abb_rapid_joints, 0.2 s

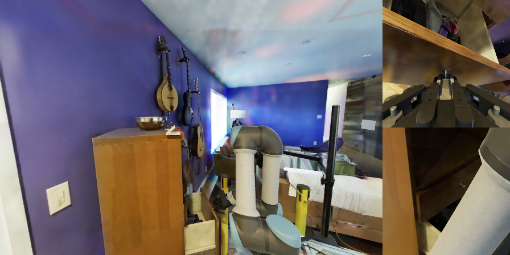R joints -264 -65 155 -186 -39 -128, 355 -266 32, 78 0 -62, 45 -68 57, 12. Camera 139 600 707, 38 -92 -12, -93 -38 -3
MoveAbsJ [-264.2,-65.5,154.7,-186.5,-38.9,-127.9], vmax, fine, tool0;
g_MoveTo 11.8;

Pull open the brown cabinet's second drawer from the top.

MoveAbsJ [-265.5,-66.4,154.7,-183.9,-39.3,-129.8], vmax, fine, tool0;
g_MoveTo 0.0;
